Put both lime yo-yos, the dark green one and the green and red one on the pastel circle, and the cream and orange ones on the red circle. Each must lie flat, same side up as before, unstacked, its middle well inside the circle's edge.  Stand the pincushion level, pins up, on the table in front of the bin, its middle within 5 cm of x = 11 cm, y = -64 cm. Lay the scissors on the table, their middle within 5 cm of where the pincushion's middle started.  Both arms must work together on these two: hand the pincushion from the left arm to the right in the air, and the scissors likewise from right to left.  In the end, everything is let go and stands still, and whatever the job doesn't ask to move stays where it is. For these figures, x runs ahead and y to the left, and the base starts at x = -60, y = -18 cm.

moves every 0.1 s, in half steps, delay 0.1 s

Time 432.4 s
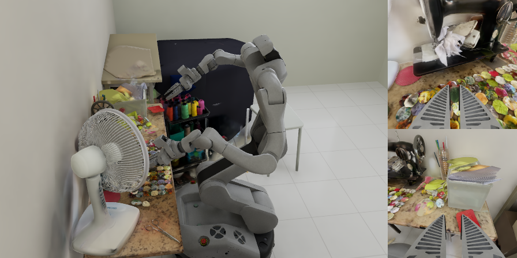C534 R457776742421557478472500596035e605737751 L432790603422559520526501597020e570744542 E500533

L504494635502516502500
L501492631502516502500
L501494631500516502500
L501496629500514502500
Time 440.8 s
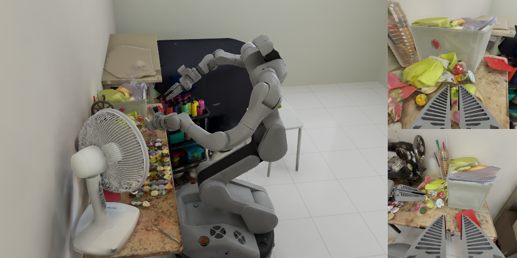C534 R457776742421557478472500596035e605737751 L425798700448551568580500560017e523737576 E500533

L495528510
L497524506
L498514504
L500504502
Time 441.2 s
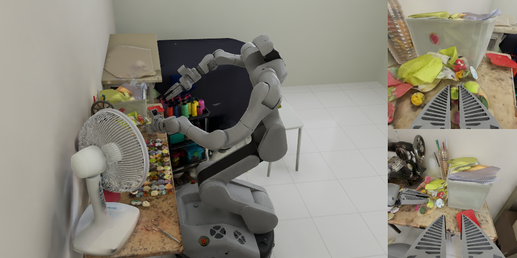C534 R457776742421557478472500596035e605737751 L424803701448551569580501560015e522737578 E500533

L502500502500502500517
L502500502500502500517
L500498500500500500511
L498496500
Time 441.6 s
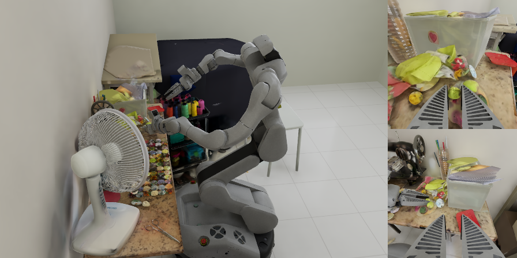C534 R457776742421557478472500596035e605737751 L424803701449551569580500559031e522737578 E500533

hold
hold
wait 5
L498478496
L501456492
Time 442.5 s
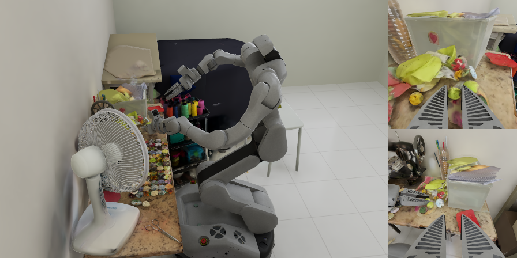C534 R457776742421557478472500596035e605737751 L424801701449551569580501560031e522737577 E500533

L497454468
L494466445
L484478418500502500505
L480484405500502500505
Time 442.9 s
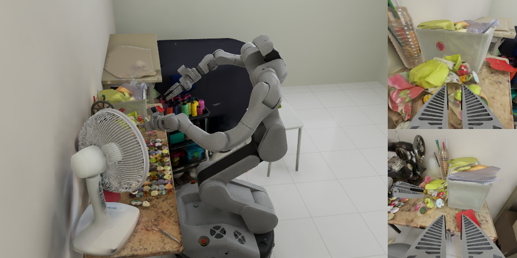C534 R457776742421557478472500596035e605737751 L423793692449551569581500559033e523735570 E500533

L475498413
L475508431
L478516464
L479516488
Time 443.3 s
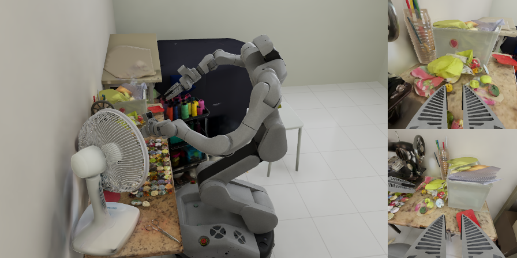C534 R457776742421557478472500596035e605737751 L418794678449551569581501559035e524733563 E500533

L490510501
L498504504
L502502504
L502502504
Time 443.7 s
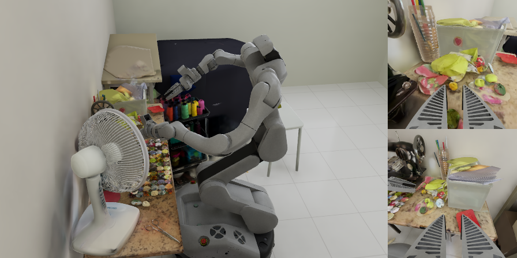C534 R457776742421557478472500596035e605737751 L417795678449551569581501559035e523732565 E500533

L502502502
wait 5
L488516515
L477532528
L474530536
L474524534
L479518530
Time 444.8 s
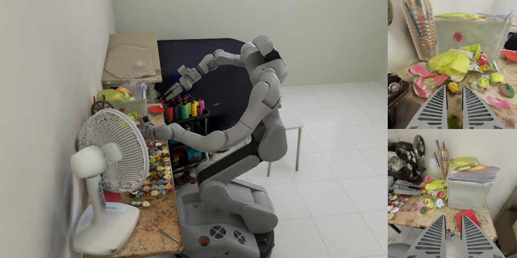C534 R457776742421557478472500596035e605737751 L412802683449551569581501559035e520732571 E500533

L483514524
L490506515500500500495
L497500508500500500495
L500498502500500500489
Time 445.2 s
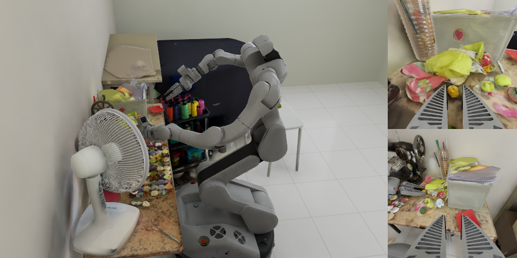C534 R457776742421557478472500596035e605737751 L410804686449551569581501559030e518731576 E500533

L500500500500500500489
L500500500500500500489
L500500500500500500490
L500500500500500500491
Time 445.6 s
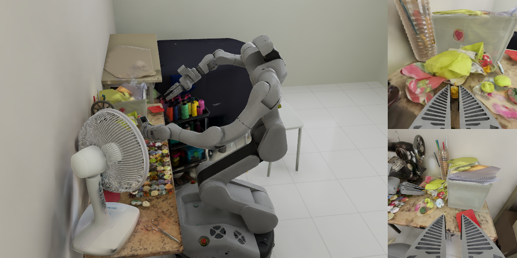C534 R457776742421557478472500596035e605737751 L410804686449551569581501559016e517731576 E500533

L500500500500500500492
L500500500500500500495
L500500500500500500505
hold
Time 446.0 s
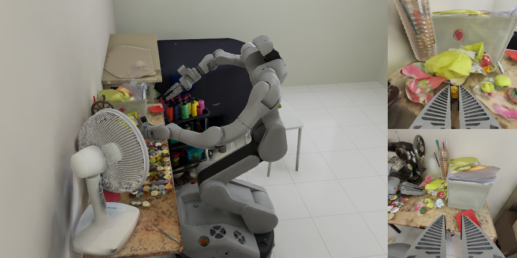C534 R457776742421557478472500596035e605737751 L410804686449551569581501559016e518731575 E500533

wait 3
L512486483
L523472468
L529472451
L533474449
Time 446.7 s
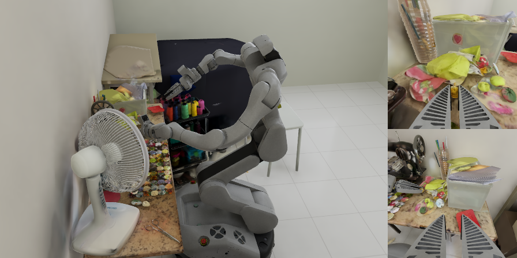C534 R457776742421557478472500596035e605737751 L413799683449551570581501559016e520732570 E500533

L545474434
L554474423
L559478412498496498500
L560478406
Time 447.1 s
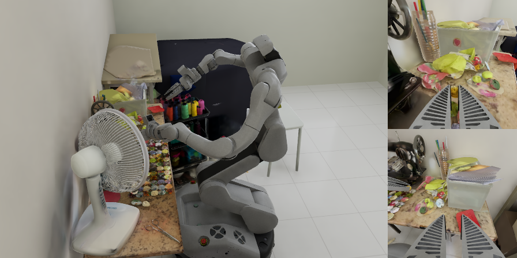C534 R457776742421557478472500596035e605737751 L422791669448550569580501559016e531732554 E500533

L551484397498492498500
L539492389498486498500
L525502376500476498500e588502443
L514508367500470498500e591504453
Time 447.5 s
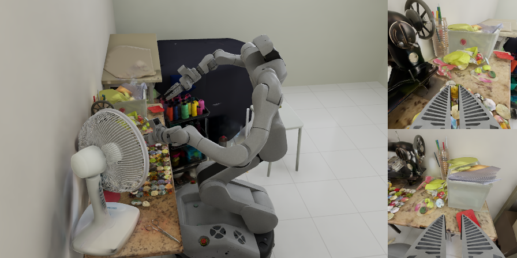C534 R457776742421557478473500596035e605737751 L428784646440549563574503568016e545731540 E500533

L511522368499466494500
L505522368499464494500
L500518367500464496500
L499520367500462496500
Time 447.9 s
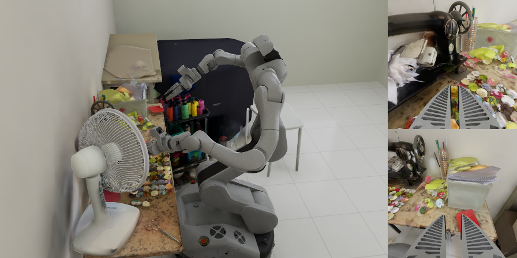C534 R457776742421557478473500596035e605737751 L426785619427550546554502584016e559731533 E500533

L499516369500462498500
L499514371500464498500
L497514371502464496500e550520505
L495512371502462496500e543526510
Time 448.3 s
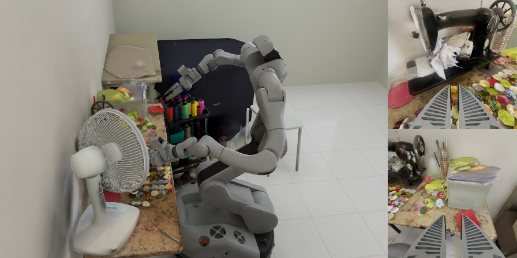C534 R457776742421557478473500596035e605737751 L423785590417550525530502595016e570731531 E500533

L497522375502462496500
L491518372502464498500
L469522390502468498500
L451528409502474498500
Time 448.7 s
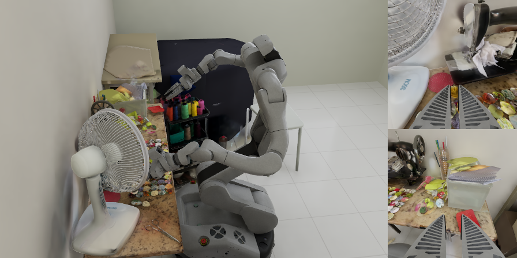C534 R457776742421557478472500596035e605737751 L420788565414551503505502600016e572735533 E500533

L427528444502484500500
L411528469500492502500
L411524489
L416518491
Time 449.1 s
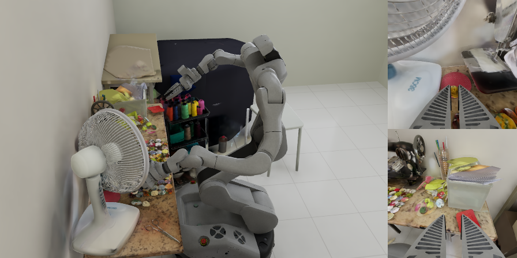C534 R457776742421557478472500596035e605737751 L406797558414552497498502600016e562738538 E500533

L434518493
L450518495
L464516496e468508523
L470516499
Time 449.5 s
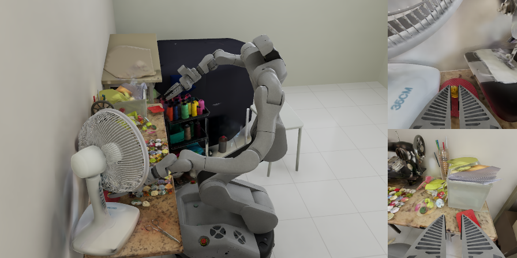C534 R457776742421557478472500596035e605737751 L396801557414551497498502600016e552738542 E500533

L482510502
L492502501
L498498500502500500515
L498500500502500500515
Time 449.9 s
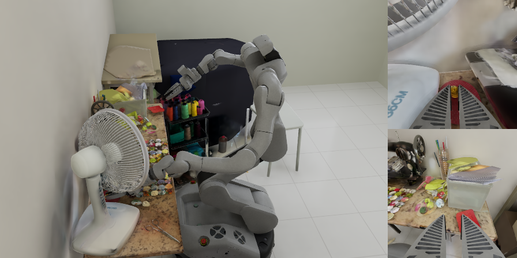C534 R457776742421557478472500596035e605737751 L394802558414551497498501600020e550739544 E500533

L498500500500500500510
hold
hold
hold
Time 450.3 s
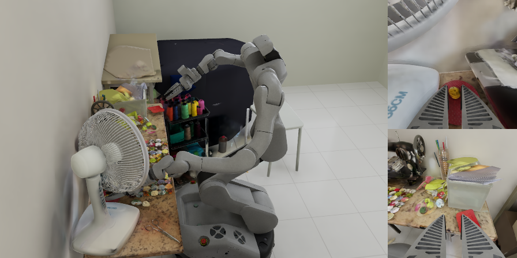C534 R457776742421557478472500596035e605737751 L394802557414551497498501600029e551739543 E500533

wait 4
L518486500
L534470499
L554470500
L566474501
L582474502
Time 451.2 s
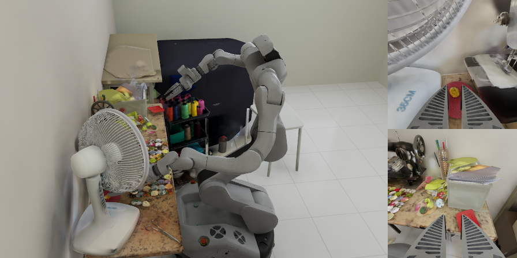C534 R457776742421557478472500596035e605737751 L401794557413550497497501600029e559738539 E500533

L596472502
L605480495500508496521
L608490487500516496521
L615498472498526496511
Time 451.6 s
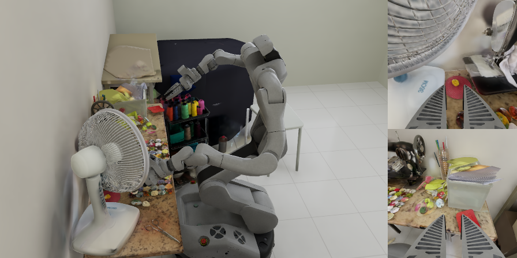C534 R457776742421557478472500596035e605737751 L419786555413550501502500600048e576733533 E500533

L620502462498534496500e613420455
L623514452496542496500e600414464
L624524446499544494500
L610530447499538494500
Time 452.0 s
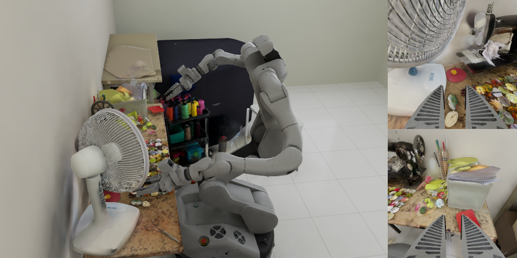C534 R457776742421557478473500596035e605737751 L441783546416549525529501596049e593720525 E500533

L591528453498532496500
L558528466498524496500
L533528475498518498500
L501532494498510500500
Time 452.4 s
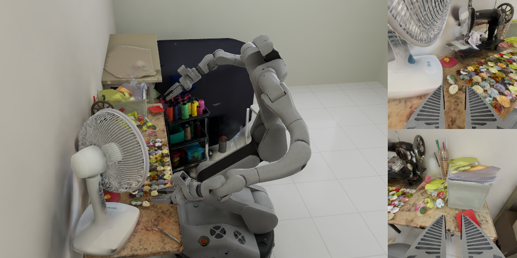C534 R457776742421557478472500596035e605737751 L454789540424551540546500589049e597714523 E500533

L473534505
L469522509
L472510503
L484504500
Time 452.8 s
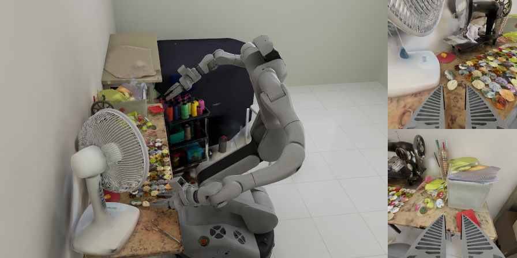C534 R457776742421557478472500596035e605737751 L450795542425551541548500588049e592716523 E500533

L492498497
L496498498
hold
hold
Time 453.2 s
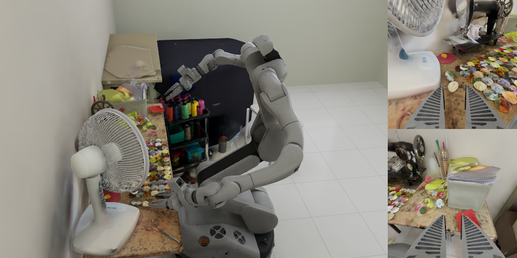C534 R457776742421557478472500596035e605737751 L449795542424551541548501588049e590717524 E500533

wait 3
L483514506
L467530513
L456524514
L455514511
